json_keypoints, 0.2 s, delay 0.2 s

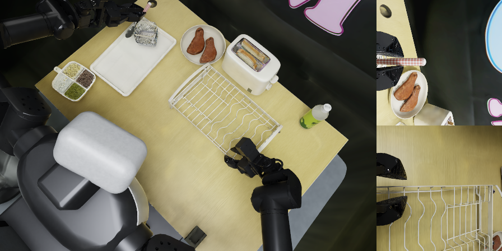R 401 -177 131, 0 57 -82, 100 0 0, 30. L 568 464 234, 84 -29 -45, -33 -95 -1, 13. Camera 150 -194 1228, 19 19 -96, 69 -72 0
{"right": {"points": [400.9, -245.5, 229.9, 375.8, -177.2, 131.2, 425.5, -176.9, 131.3]}, "left": {"points": [466.8, 497.9, 288.3, 562.7, 448.0, 233.6, 573.6, 479.4, 234.1]}}

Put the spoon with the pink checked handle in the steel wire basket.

{"right": {"points": [401.0, -245.6, 229.8, 376.3, -177.3, 131.2, 425.0, -177.0, 131.3]}, "left": {"points": [523.5, 490.9, 280.9, 631.1, 445.7, 251.3, 637.2, 464.8, 251.3]}}
